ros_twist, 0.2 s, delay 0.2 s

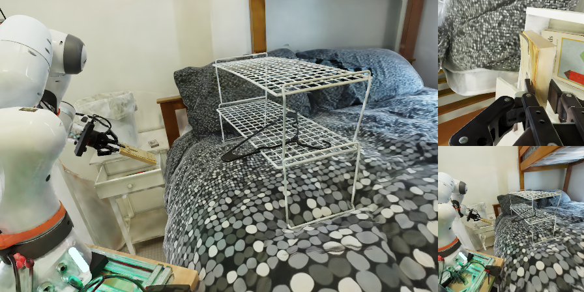R 570 320 29, 53 -59 -61, -42 44 -79, 21. Camera -229 -558 490, 82 39 -43, 37 -92 -12

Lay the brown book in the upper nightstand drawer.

twist: {linear: {x: -0.002, y: -0.001, z: 0.000}, angular: {x: 0.00, y: 0.00, z: 0.00}}
gripper: {position: 0.000}
